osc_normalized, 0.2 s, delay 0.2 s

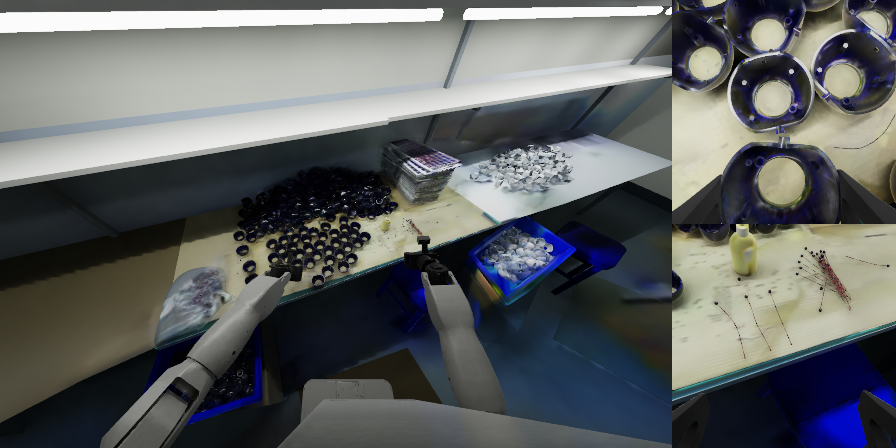R 600 -292 197, 79 -9 -60, -1 -99 13, 89. L 577 270 71, 49 -5 -87, -13 -99 -2, 64. Base. Camera 157 62 913, 65 0 -76, 0 -100 0

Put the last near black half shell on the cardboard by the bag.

[0.000, 0.000, 0.000, 0.000, 0.000, 0.000, -0.98, -0.066, 0.208, 0.008, 0.016, -0.010, 0.016, -0.32, 0.000, 0.000, -0.001]
